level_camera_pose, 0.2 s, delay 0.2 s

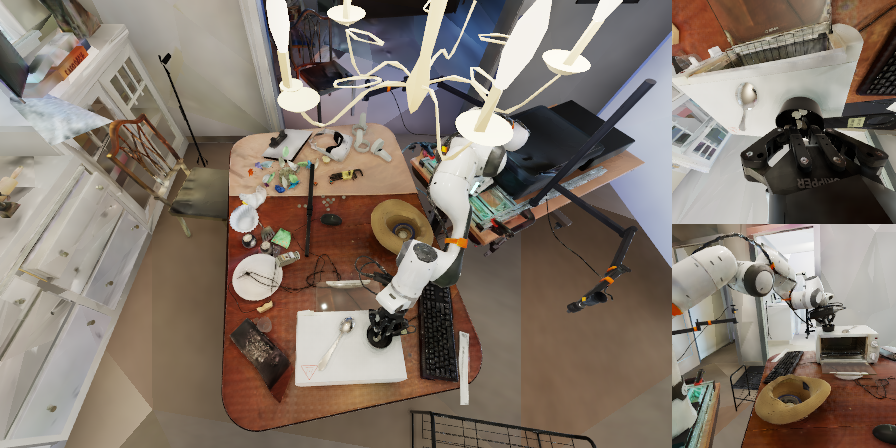R 142 955 196, -28 86 -43, 96 22 -20, 16. Camera 1195, 0 84 55, 100 0 0
R536739299472586457596522480016

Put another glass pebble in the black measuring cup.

R536738300472586457596522480027
